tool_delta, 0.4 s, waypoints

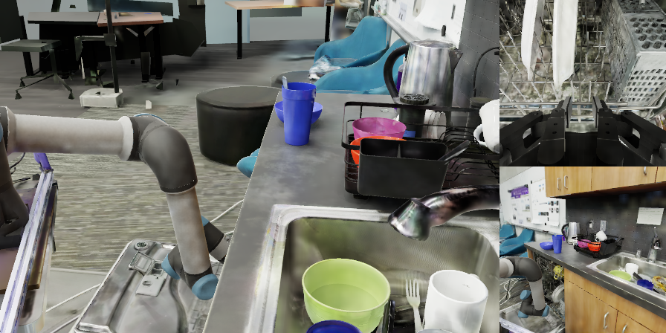R 41 930 1250, 74 66 -10, -13 0 -99, 26. Camera 1146, 0 40 92, 100 0 0

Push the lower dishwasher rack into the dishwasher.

R502501505500499500500
